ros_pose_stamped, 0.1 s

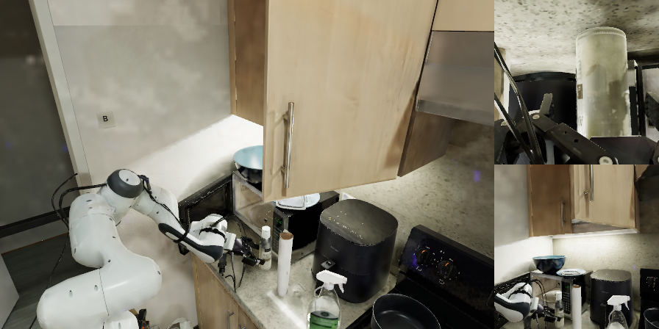R 650 85 71, 69 -56 -46, 63 78 0, 88. Camera -134 -590 986, 65 64 -42, 70 -71 0
pose: {position: {x: 0.6497, y: 0.0855, z: 0.0707}, orientation: {x: 0.287, y: 0.805, z: -0.174, w: 0.489}}
gripper: {position: 0.0882}

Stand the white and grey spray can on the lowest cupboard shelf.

pose: {position: {x: 0.6664, y: 0.0797, z: 0.0639}, orientation: {x: 0.285, y: 0.804, z: -0.173, w: 0.493}}
